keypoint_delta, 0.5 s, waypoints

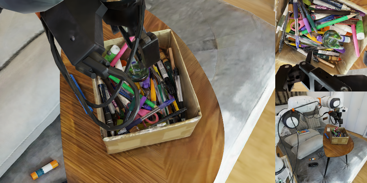R -9 370 284, 11 99 10, -56 -3 83, 84. Camera 557, 1 89 46, 100 -1 0

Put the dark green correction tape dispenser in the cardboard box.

done
